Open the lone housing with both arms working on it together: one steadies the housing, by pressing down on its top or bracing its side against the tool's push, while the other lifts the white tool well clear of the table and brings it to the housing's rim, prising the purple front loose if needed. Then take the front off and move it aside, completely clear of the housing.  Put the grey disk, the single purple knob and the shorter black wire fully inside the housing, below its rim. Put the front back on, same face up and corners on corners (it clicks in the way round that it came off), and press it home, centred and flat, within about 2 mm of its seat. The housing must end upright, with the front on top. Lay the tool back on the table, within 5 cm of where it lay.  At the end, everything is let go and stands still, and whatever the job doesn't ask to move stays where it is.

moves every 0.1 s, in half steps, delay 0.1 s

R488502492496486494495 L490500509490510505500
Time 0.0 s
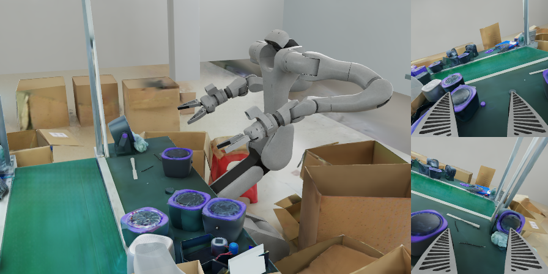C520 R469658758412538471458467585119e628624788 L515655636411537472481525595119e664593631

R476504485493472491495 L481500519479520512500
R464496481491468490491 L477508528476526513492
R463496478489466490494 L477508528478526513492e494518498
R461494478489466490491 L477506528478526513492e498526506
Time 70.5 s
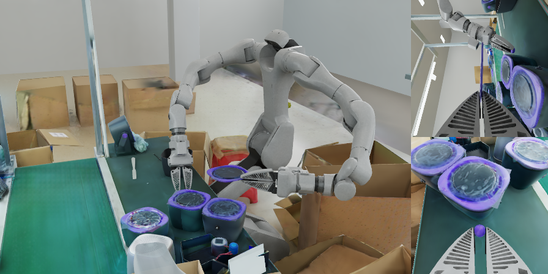C520 R478702623508585448401499483023e495607744 L530659580402501519501600499004e643607617

hold
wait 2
R496492528500498500490
R492482557500496500490
R484478573499496502490
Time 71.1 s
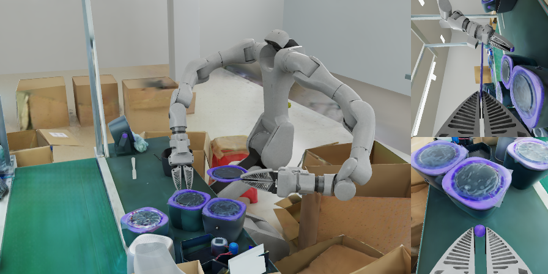C520 R478699630510585448402499481023e492606750 L530659580402501519501600499004e643607617

R486484550
R487486553502498501490
R490482562502496501490
R486482576500494500490e481492572
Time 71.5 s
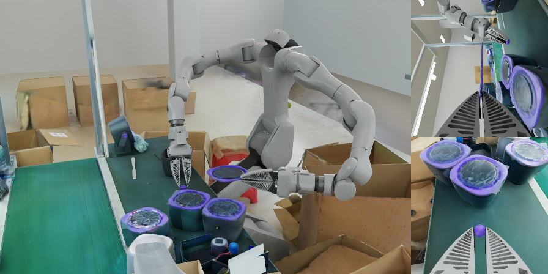C520 R476695638510585448402499479023e487603760 L530659580402501519501600499004e643607617

R491492556e490500552
R489492554
R494488564503496499490
R486480574502494501490
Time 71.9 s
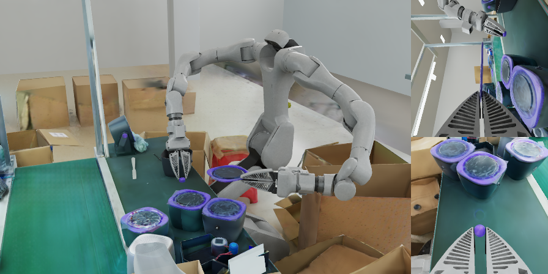C520 R475691652513585448403500476023e484601773 L530659580402501519501600499004e643607617

R487488553
R488488551e500496549
R490486562500496500490e503496558 Le501510504
R488482574500494500490 Le501510504
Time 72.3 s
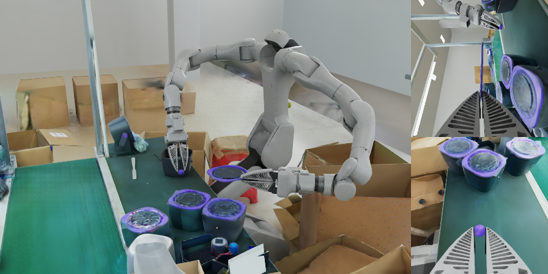C520 R473688662514585449403500474023e483598782 L531659580402501519501600499004e643608617

R493488550
R491488550499496502490
R494488564502494501490
R488486574502494501490
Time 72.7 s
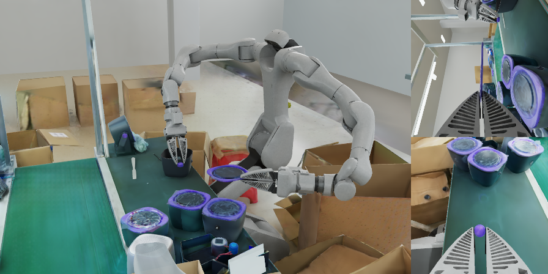C520 R472685673515585449404500471023e484596792 L530659580402501519501600500004e643608617

R491490550e512500543
R494498551499492502490e514506543
R502504566500488500490
R502506566501488498490
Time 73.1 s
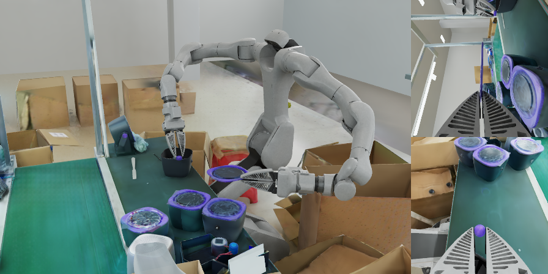C520 R470683685518585450406499465023e487594802 L530659580402501519501600499004e643608617

R497504567500486500490
R498506571499484502490
R497506567500488500490
R500518542500492500490 L488502528501508498496
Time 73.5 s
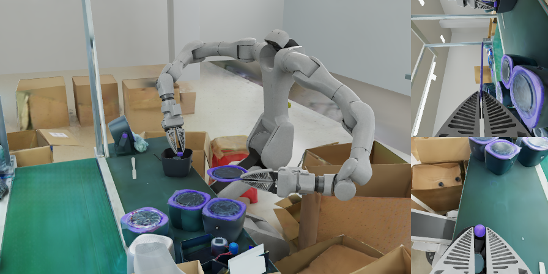C520 R470683698523585452410499457023e490594810 L530659580402501519501600499004e643609617

R499532525 L476502555501514498496
R505542521 L469502570499518497496
R505534517e507524505 L479500548498512499496
R505536510e506526500 L479500548500512500496
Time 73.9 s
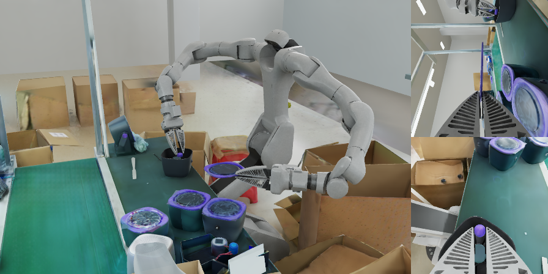C520 R469688701523585452411498455023e492596812 L526659590404502528502600499004e642609617

R506542506 L474504561499516497496
R505546504 L469502570499518497496
R506532502 L479500548501512498496
R508528503 L477498547500512500496
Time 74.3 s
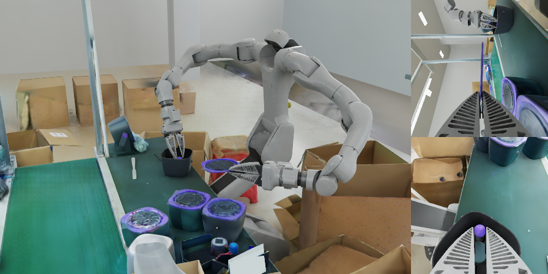C520 R469694702523585452410499456023e493599812 L521660601407504537504600498004e641609616

R508526503 L472498560498516499496
R508526503 L467496569498518499496e480486484
R507520505 L477496545500512500496e484484486
R507516505503496499515 L478498543499512497496
